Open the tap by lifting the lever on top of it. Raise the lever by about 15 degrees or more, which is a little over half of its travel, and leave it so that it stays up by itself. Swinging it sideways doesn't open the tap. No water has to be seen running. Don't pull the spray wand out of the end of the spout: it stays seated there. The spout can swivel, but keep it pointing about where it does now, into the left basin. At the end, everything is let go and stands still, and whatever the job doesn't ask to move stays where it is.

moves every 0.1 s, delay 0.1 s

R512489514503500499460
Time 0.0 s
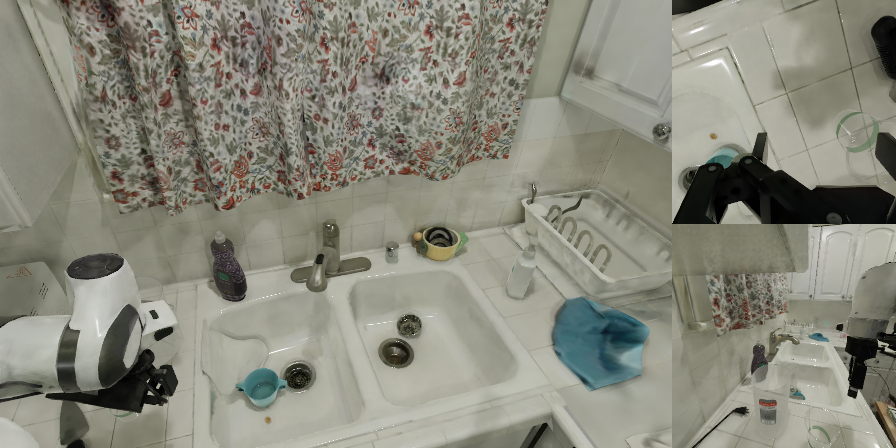C537 R408681352488599500401488508088e440589237

R523478529507500498460
R531471539509500498460
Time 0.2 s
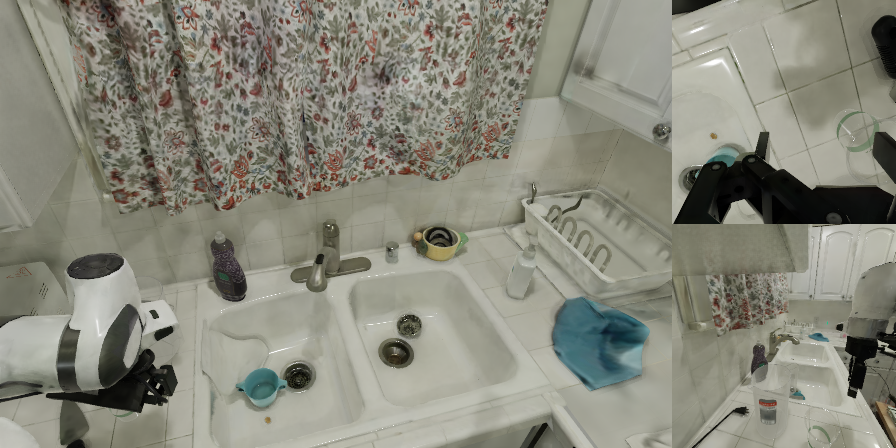C537 R408681353488599501401488508079e440589237

R534469543510500498460
R532472541509500498460
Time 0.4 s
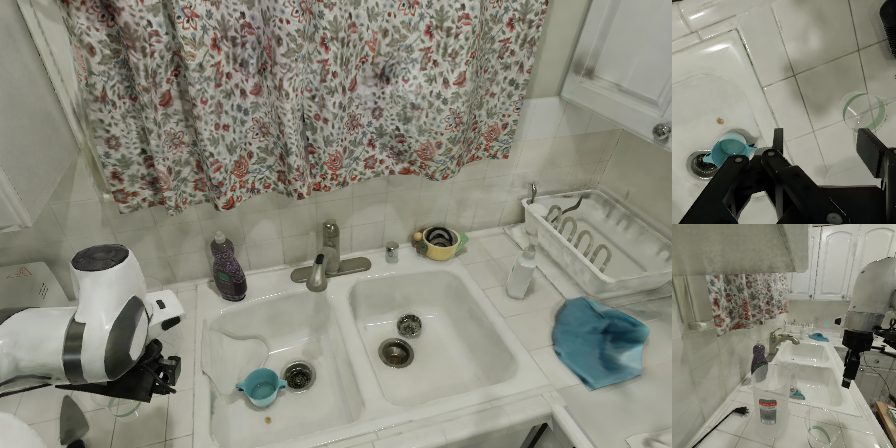C537 R412677358489599506401489509058e440589237

R531476541508499497460
R530477542508499497460
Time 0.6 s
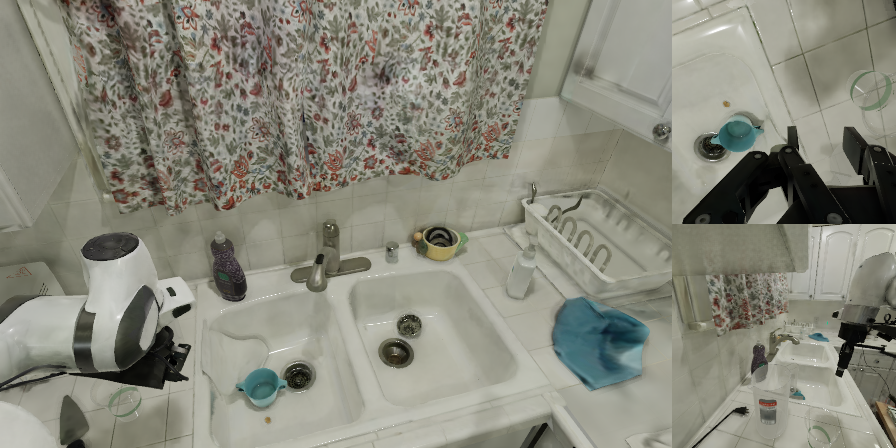C537 R417673363490599511401489509037e440589238

R530479541508499497468
R531479542508499497478
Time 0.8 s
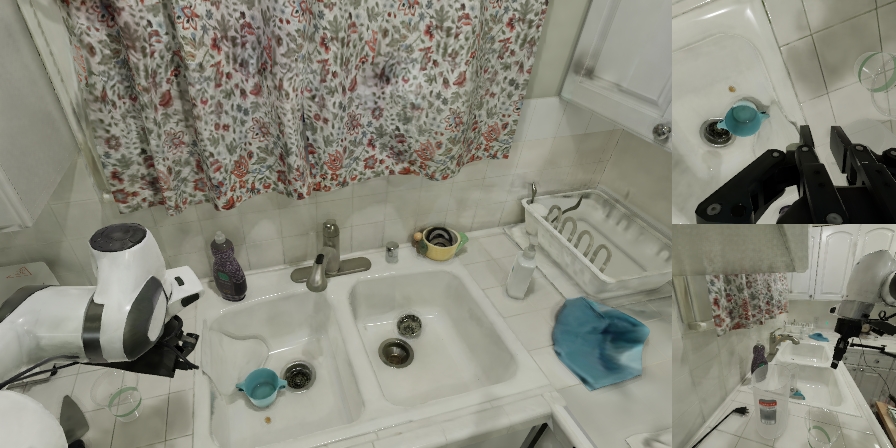C537 R421670368491599514401490508016e440589240

R532480543508499497489
R531481542508499497500
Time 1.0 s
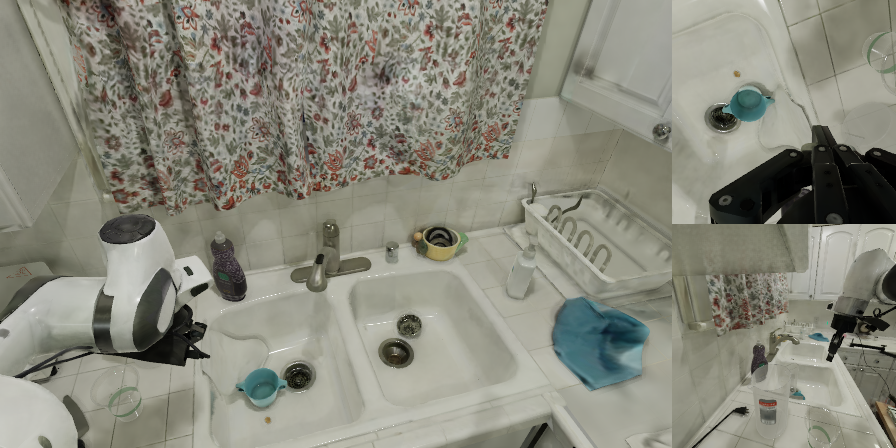C537 R425667373492598518401490508000e440588242

R532482543508499497500
R533482544508499497500
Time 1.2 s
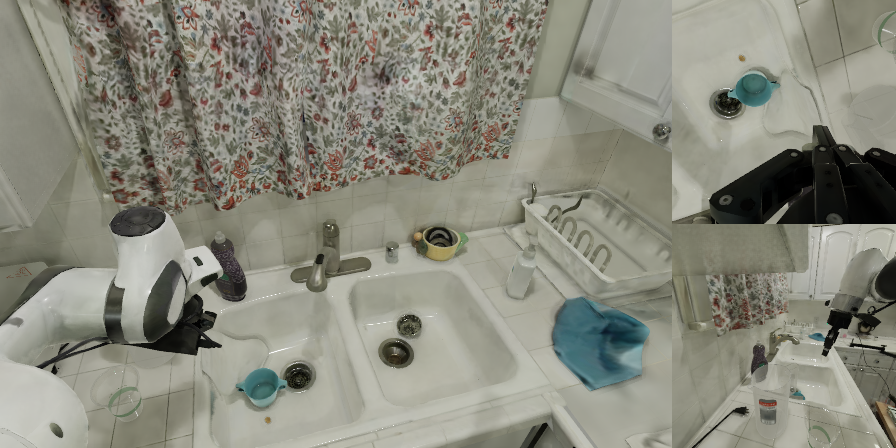C537 R429665378493597522401491508000e440588244

R533483544508499497500
R534484544508499497500
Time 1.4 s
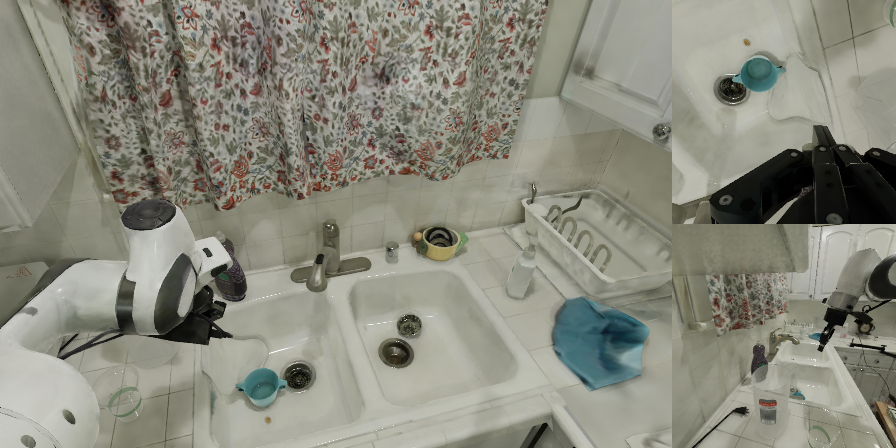C537 R433662384493596526401491508000e440587247

R534485545508499496500
R533486544508499496500
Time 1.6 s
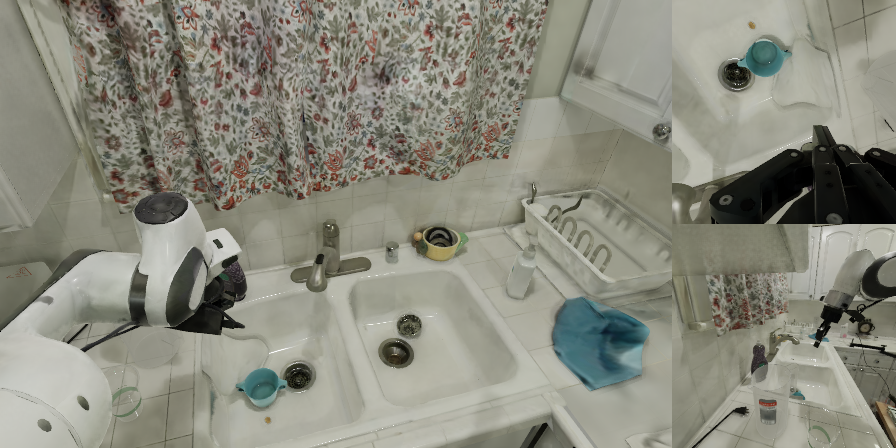C537 R437660389494595530401491508000e440587250

R533486545508499496500
R534487546509499496500
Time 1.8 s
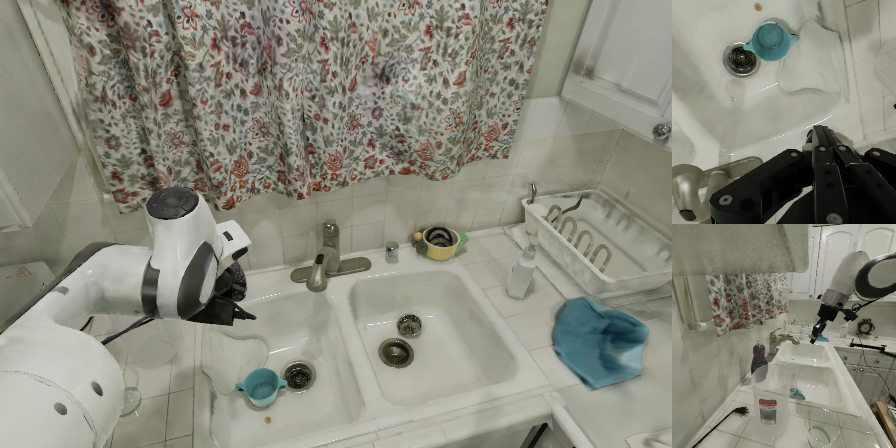C537 R442659394495594534401492508000e440587253

R534487545508499496500
R535489545508499496500
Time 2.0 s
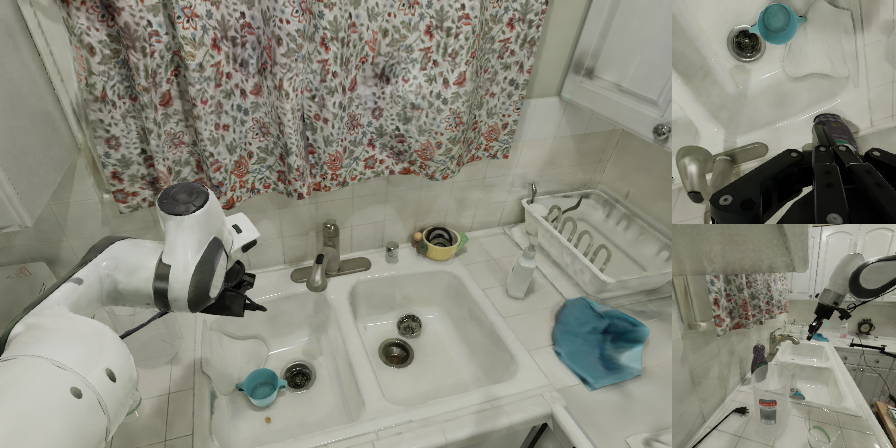C537 R446657400497593538401493508000e440587256

R535489546508499497500
R534490545508499497500
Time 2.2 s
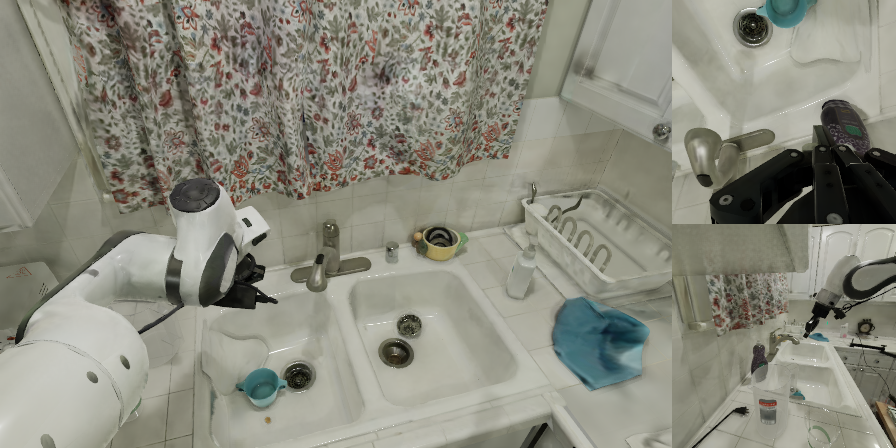C537 R450656405498591541400494508000e441587260

R534491546509499497500
R533491547509499498500
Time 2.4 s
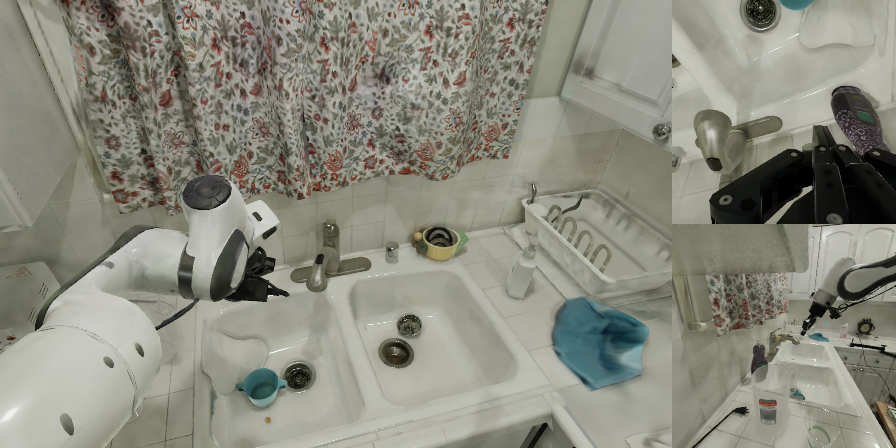C537 R455655411500590544400496508000e441587264

R532491546509499498500
R533492546509499498500
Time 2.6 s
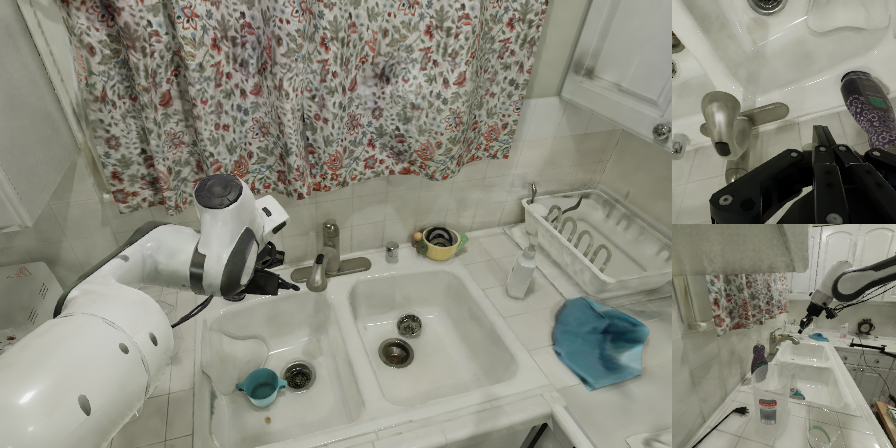C537 R460655416500588548400496508000e441587268

R533492547509499498500
R533493546508499498500
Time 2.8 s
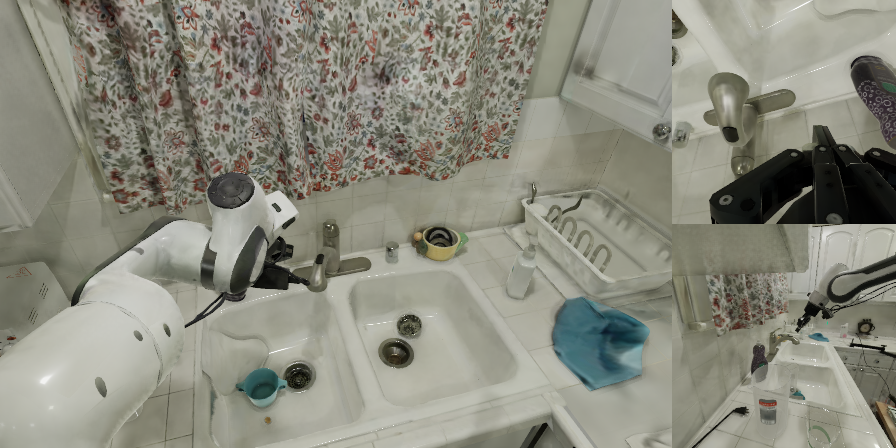C537 R464654422501586552400497508000e442588272

R533494547509499497500
R534495548509499497500
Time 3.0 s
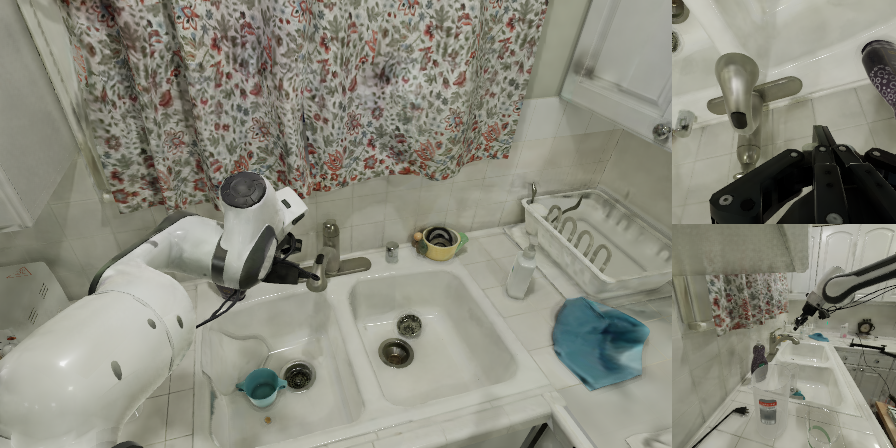C537 R468654427502584555400497508000e442589276

R532495546509499497500
R525496536506499498500
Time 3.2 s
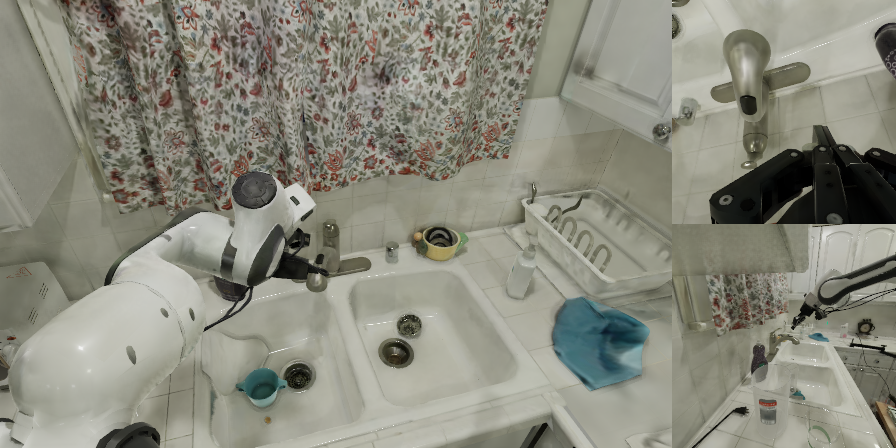C537 R472654433503581558400497508000e442590281

R522495532506499498500
R519494529505499498500
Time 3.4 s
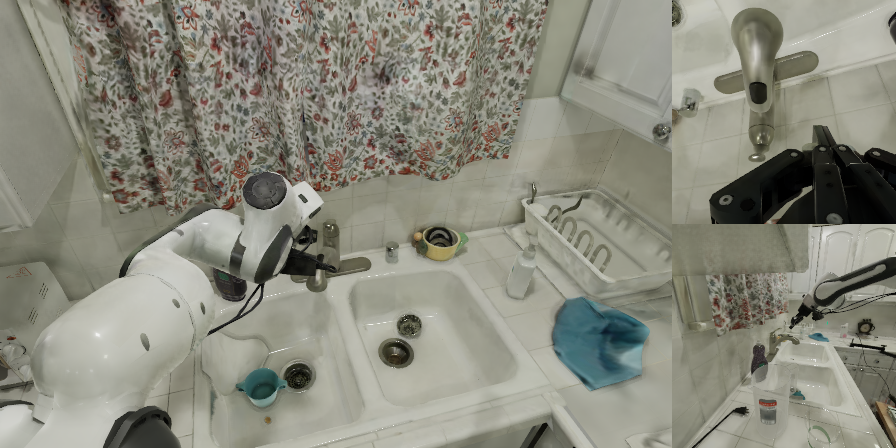C537 R476654437503580560400498508000e443592285

R518494527506499498500
R516494524505500498500
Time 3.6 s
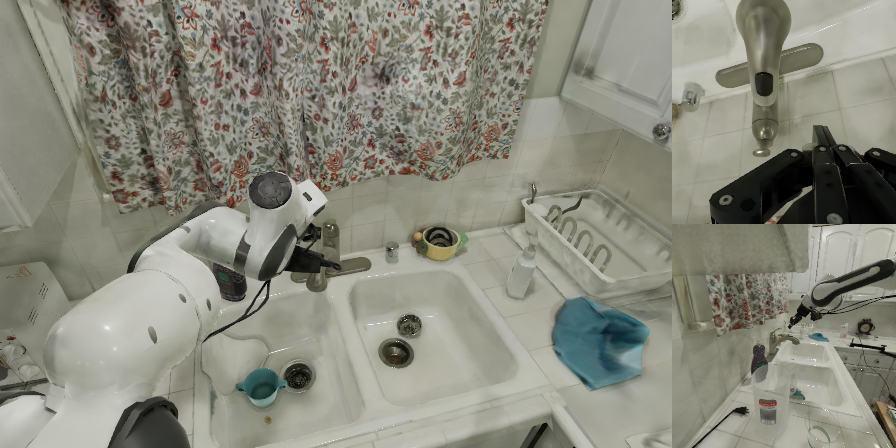C537 R478654440503579562400498508000e443593288

R514495521505500498500
R512495519504499498500
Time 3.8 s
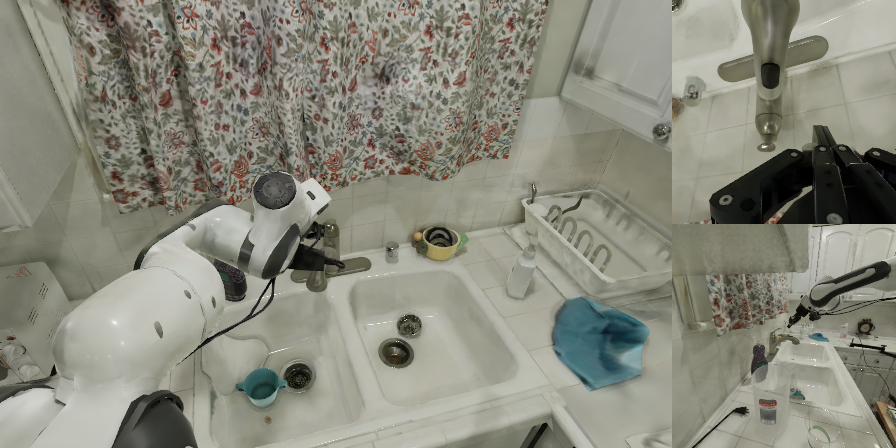C537 R480654443504578563400499508000e444594290

R511495517504499498500
R511495517504499499500
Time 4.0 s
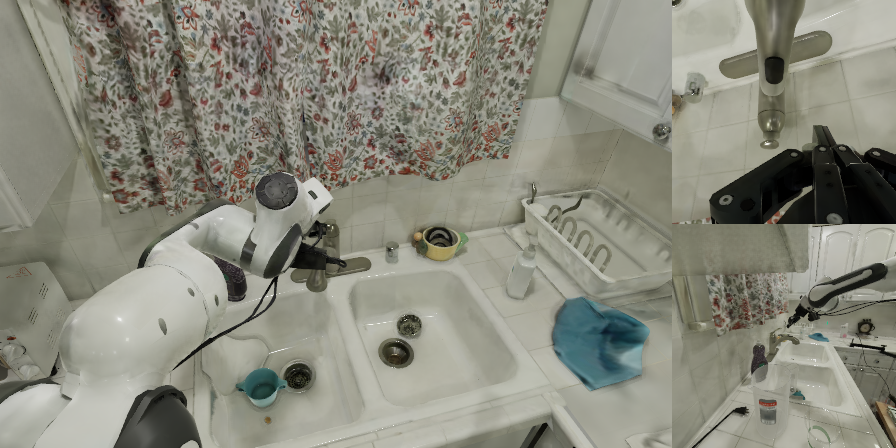C537 R481654444505577564400499508000e444594291

R511495516504499499500
R510495515503499499500
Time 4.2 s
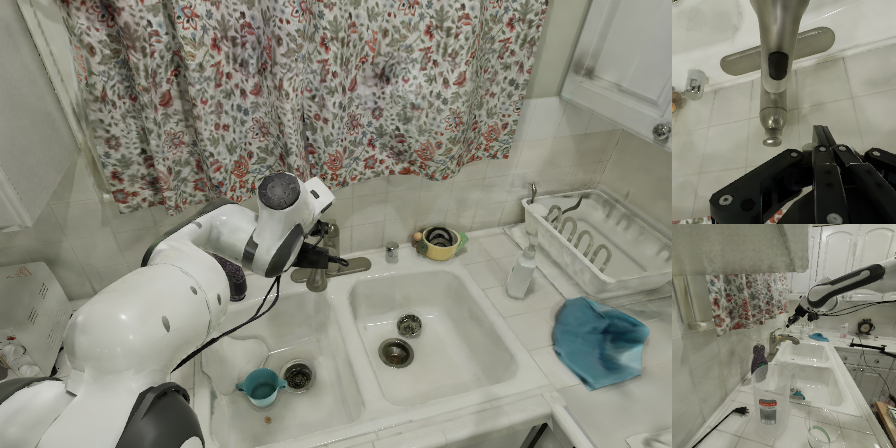C537 R482654446505576564400499508000e444595292

R508495513503499499500
R506494511503499499500
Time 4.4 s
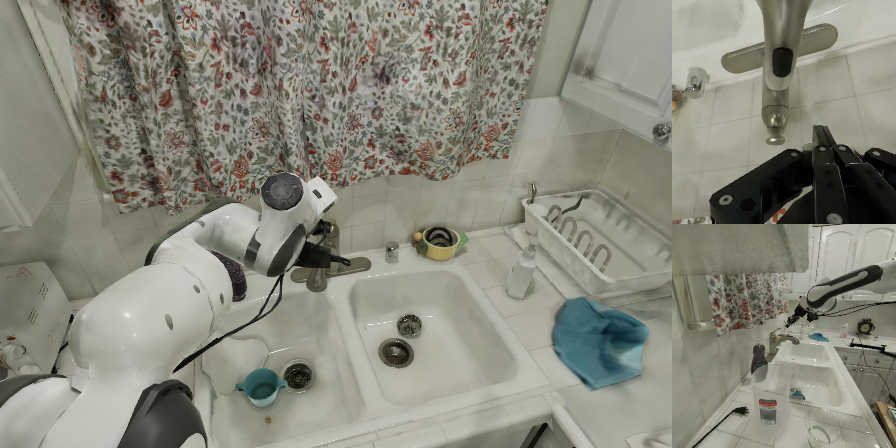C537 R483654447505576565400499509000e444595293

R504494509
R503494508
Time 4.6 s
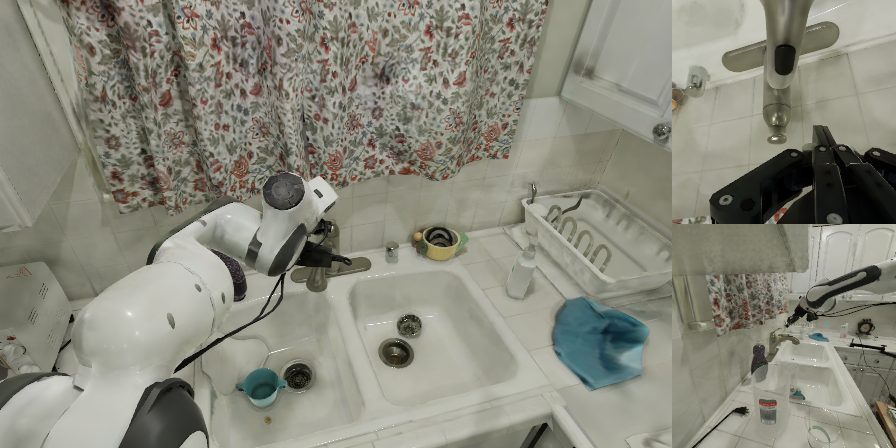C537 R483654447505576565400499509000e444596294

R503494507
R503495507
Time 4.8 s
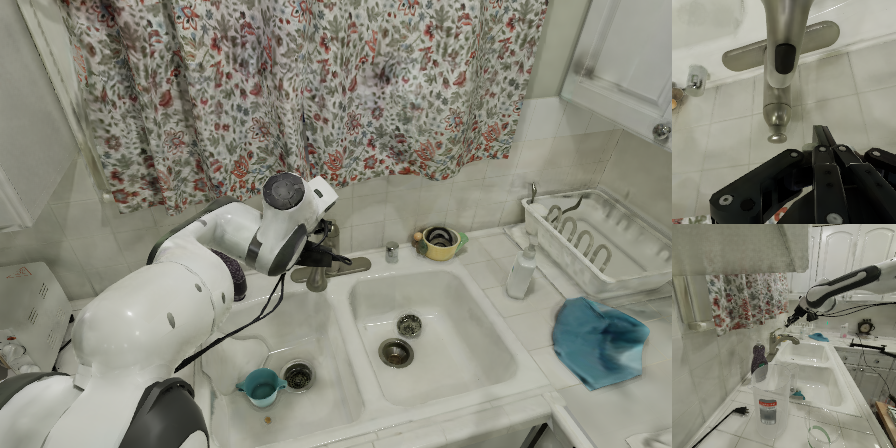C537 R483654447505575565400499508000e444596294

R503496506
R502498505
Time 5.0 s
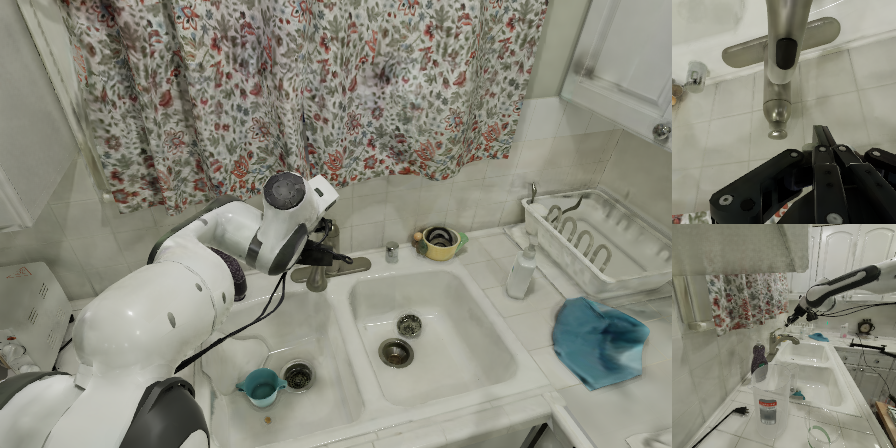C537 R484653448505575566400499508000e444596294

R501499503
hold
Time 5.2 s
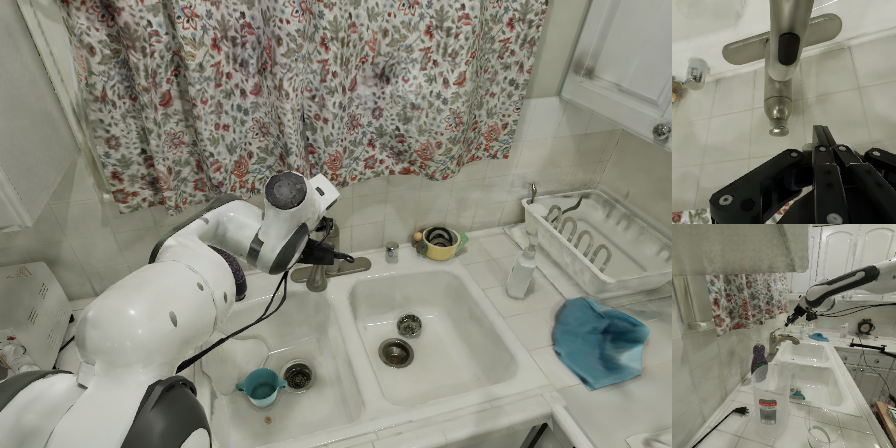C537 R484653449505574567400500508000e445596295

hold
hold
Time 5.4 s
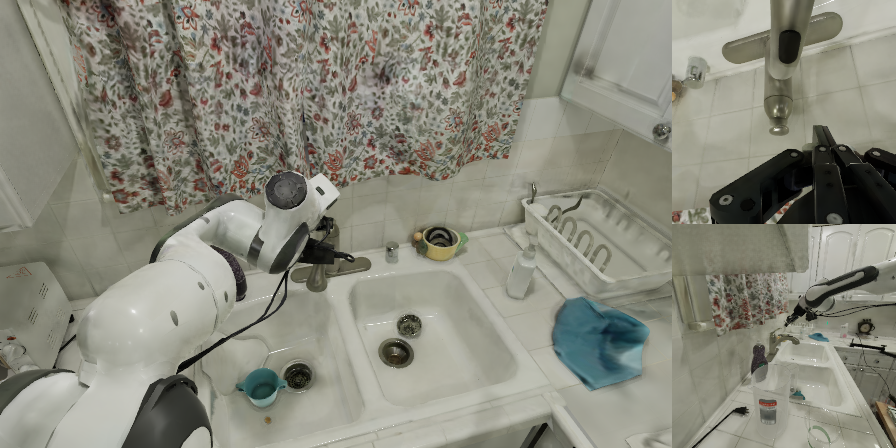C537 R484653449505574567400500508000e445596295

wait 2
R508508504
R516516510499501500500
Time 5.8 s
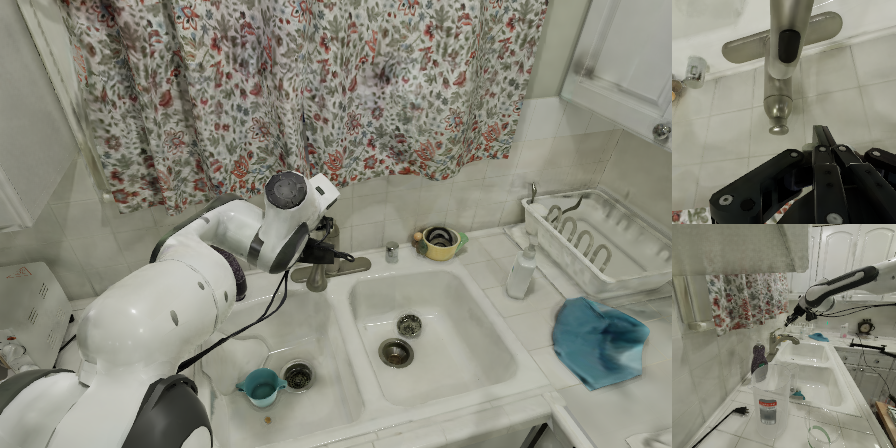C537 R484653449505574567400500507000e445596295

R523523516
R527527520500502499500
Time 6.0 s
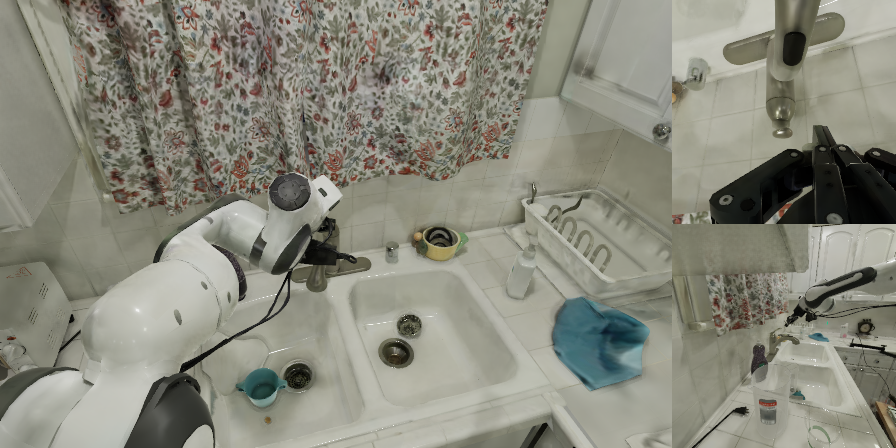C537 R486655450505574567400499508000e445597297

R523532524
R518536526500502499500
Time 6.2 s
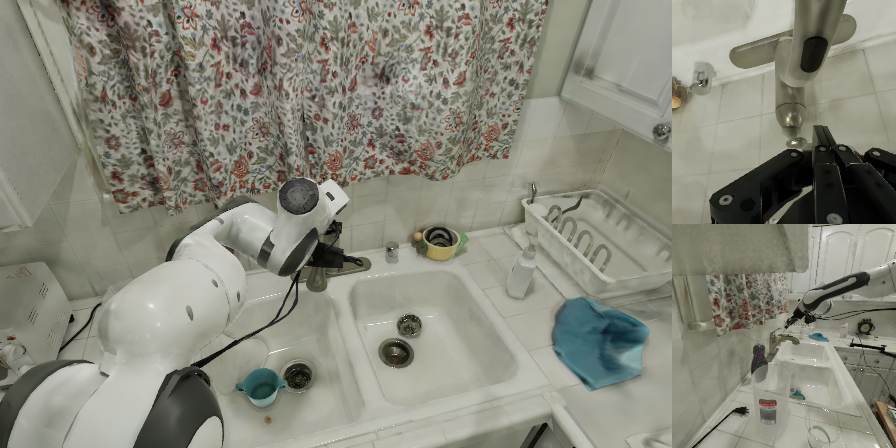C537 R490659452506575566400500509000e447599300

R511532526
R507526526500502500500
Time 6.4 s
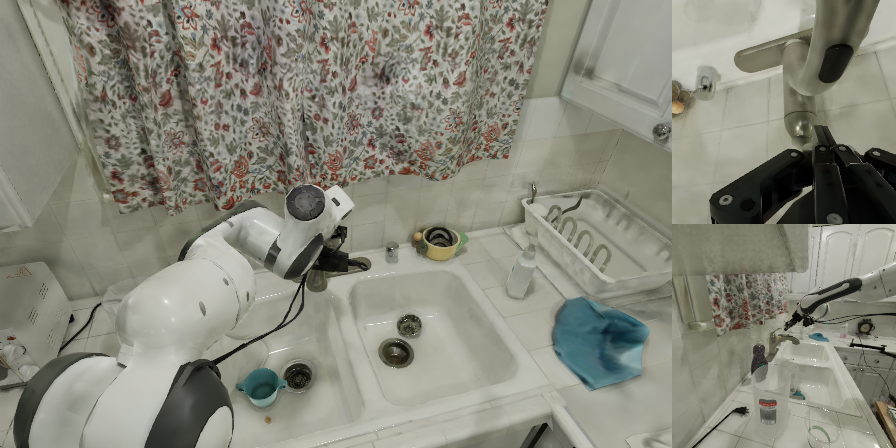C537 R493665455507575566400500510000e448602304

R505513525
R504503523
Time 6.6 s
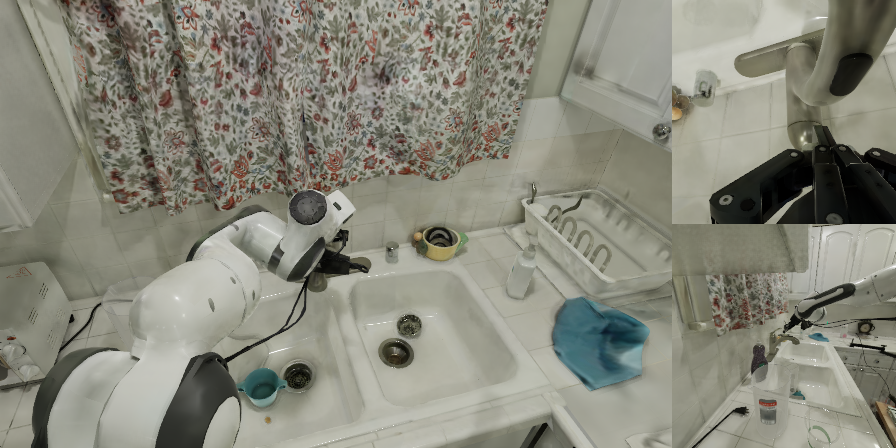C537 R494669458507575566401500510000e448605308

R503494521
R502489520
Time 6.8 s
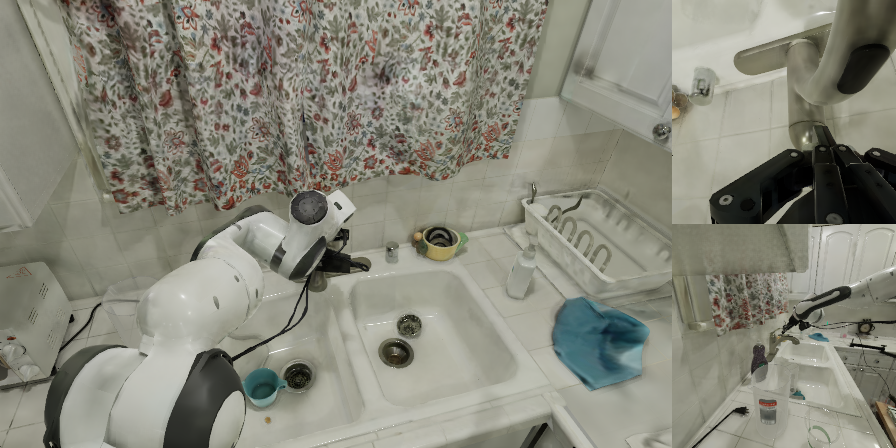C537 R495670461508575566401501510000e449607311

R501486519
R501485519
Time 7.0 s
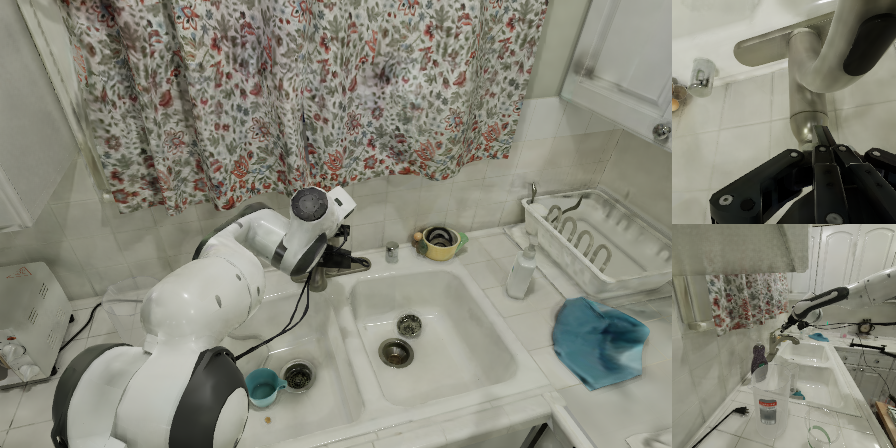C537 R495668464508574567401501510000e449609312

R502483520
R503481522
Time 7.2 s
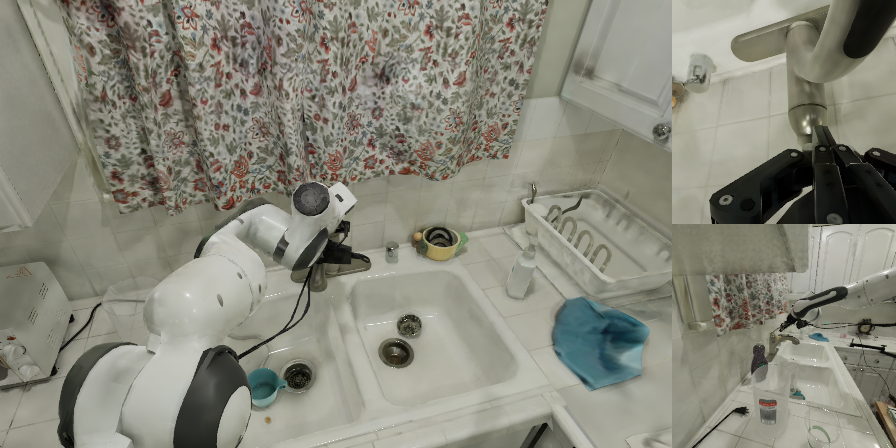C537 R495667466507574567400500510000e450610314

R503482521
R503482520
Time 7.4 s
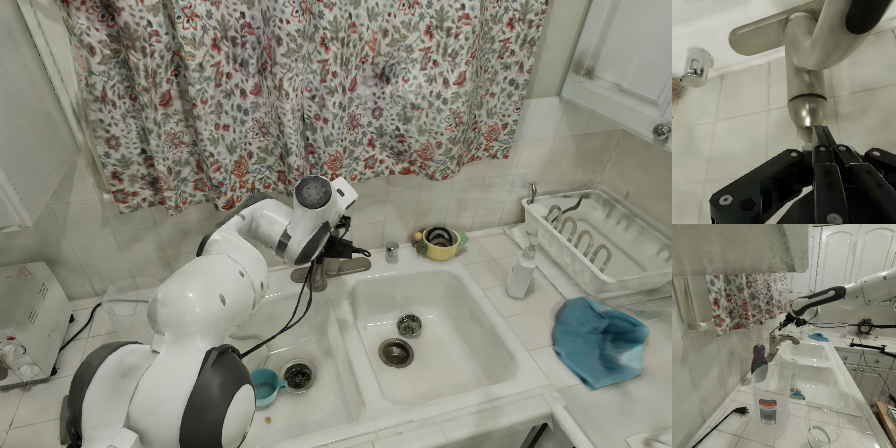C537 R495665469506574567400499510000e450612315

R502486515
R502489510
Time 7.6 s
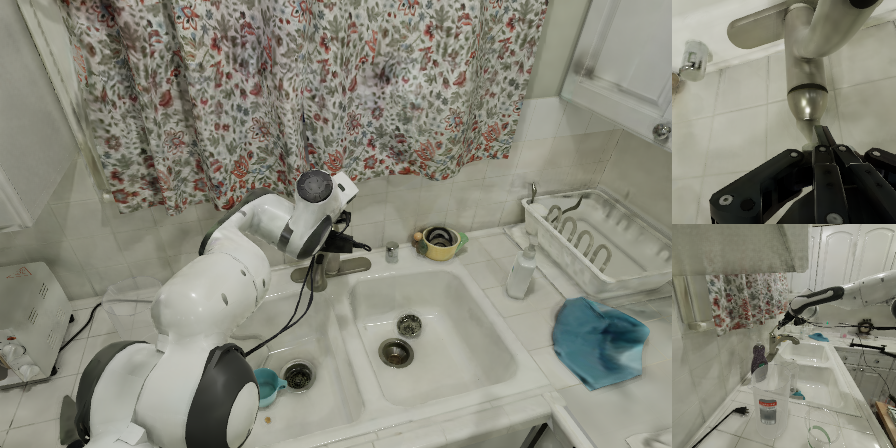C537 R495663471506574567400499509000e451614317

R502492506
R501494503
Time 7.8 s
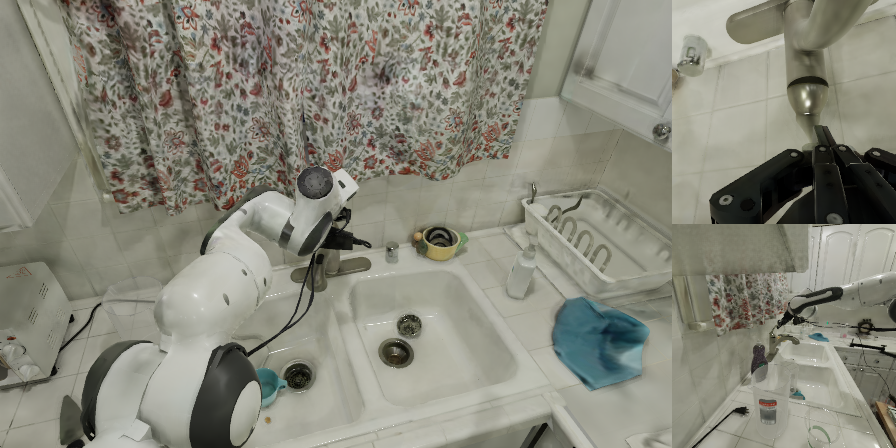C537 R495662473506574567400499509000e451616318

R501495502
R501496500
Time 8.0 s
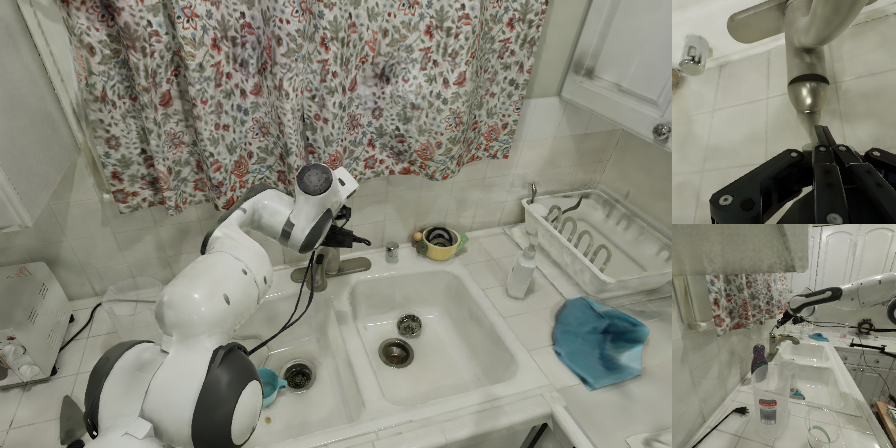C537 R496662473506574566401499510000e451616319

R500498500
hold
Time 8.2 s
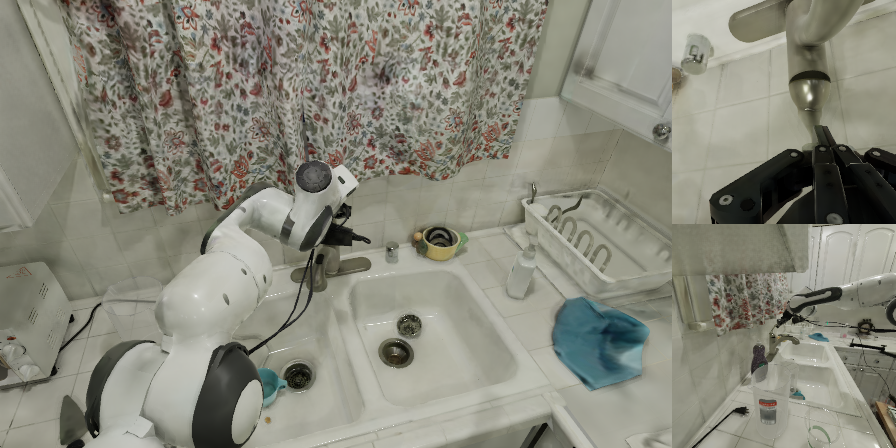C537 R496661473507575566401500511000e451617319

hold
R499501499
